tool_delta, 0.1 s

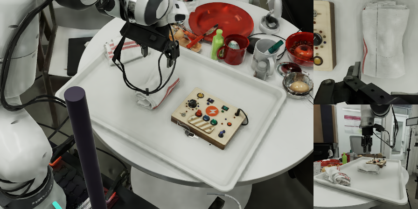R 4 880 926, 0 100 -2, -84 1 55, 83. Camera 1024, 0 76 65, 100 0 0

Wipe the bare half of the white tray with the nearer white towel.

R500503485498498498501
